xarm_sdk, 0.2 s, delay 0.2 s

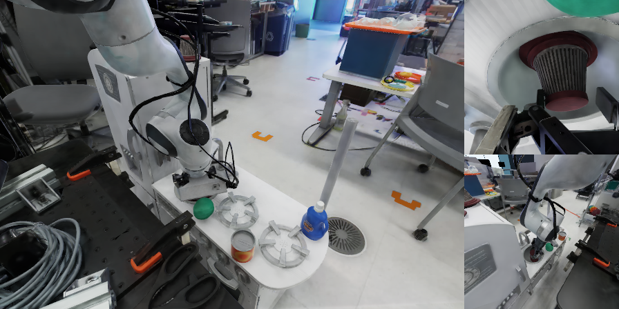R 586 179 12, 23 39 -89, -88 47 -2, 61. Camera 232 -334 595, 59 56 -59, 70 -71 3
arm.set_servo_cartesian([586.3, 179.2, 12.2, -178.5, 26.7, -117.1])
arm.set_gripper_position(595)

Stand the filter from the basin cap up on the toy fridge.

arm.set_servo_cartesian([592.8, 177.8, 10.0, -176.9, 25.9, -117.0])
arm.set_gripper_position(75)
